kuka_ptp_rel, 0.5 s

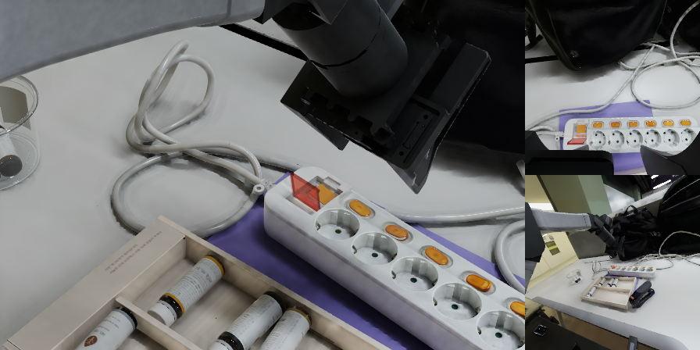R joints -10 133 123 -44 1 -1, 553 -102 140, 60 -12 -79, -17 -99 3, 74. Camera 88 -330 568, 61 44 -66, 59 -81 0

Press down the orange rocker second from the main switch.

PTP_REL {A1 -0.07, A2 0.06, A3 0.28, A4 -0.19, A5 -0.05, A6 -0.06}
GRIP(73.9)
